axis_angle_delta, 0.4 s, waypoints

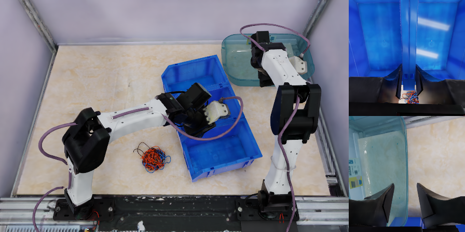R 471 -371 115, 24 -63 -74, -94 3 -33, 55. L 253 -91 90, 13 -54 -83, -97 -25 1, 26. Camera -163 -28 950, 49 3 -87, 0 -100 -3

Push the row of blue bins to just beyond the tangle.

right position: -2.4 1.5 5.4; rotation: 0.53 -0.82 0.20 10.3; gripper: 5.5
left rotation: -0.05 0.08 1.00 0.6; gripper: 0.0
